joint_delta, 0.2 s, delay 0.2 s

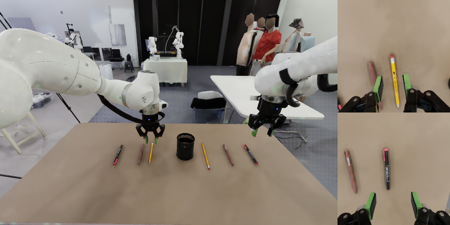R joints 5 6 -6 -117 1 124 -1, 571 -421 123, -1 0 -100, 0 -100 0, 61. L joints -23 33 -6 -90 5 122 -30, 617 84 46, 0 1 -100, 0 -100 -1, 36. Camera -9 -8 534, 89 1 -46, 1 -100 0

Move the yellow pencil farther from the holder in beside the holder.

R499500501500499500501499 L500522500491503533497500
